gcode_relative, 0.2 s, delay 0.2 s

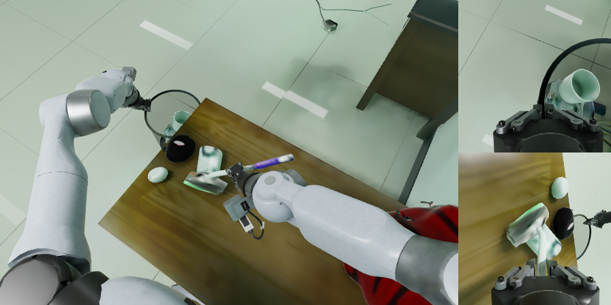R 429 160 163, 26 57 -78, 21 75 62, 19. L 567 643 -73, 33 8 -94, 41 -91 7, 5. Camera 132 -36 980, 38 25 -89, 55 -83 0

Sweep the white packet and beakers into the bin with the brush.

T1 G91 G1 X4.7 Y1.6 Z-0.2 A0.0 B-0.2 C-1.0 S0.0
T2 G91 G1 X0.0 Y0.0 Z0.0 A0.0 B0.0 C0.0 S0.0
